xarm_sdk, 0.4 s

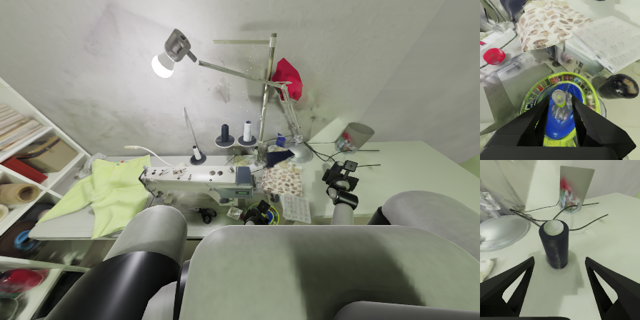R 496 -444 140, 80 -46 -38, -49 -87 3, 86. L 324 -47 51, 62 -53 -57, -66 -75 -1, 38. Base. Camera 64 62 695, 70 0 -72, 0 -100 0
right.set_servo_cartesian([496.0, -444.2, 139.9, 175.9, -67.7, -25.6])
right.set_gripper_position(811)
left.set_servo_cartesian([324.4, -46.6, 50.9, -178.6, -54.9, -42.3])
left.set_gripper_position(363)
base.move(0.0, 0.0, 0.0)

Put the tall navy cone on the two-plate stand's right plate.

right.set_servo_cartesian([529.7, -457.0, 121.2, 170.1, -67.3, -19.0])
right.set_gripper_position(789)
left.set_gripper_position(428)
base.move(-0.2, 0.0, 0.0)
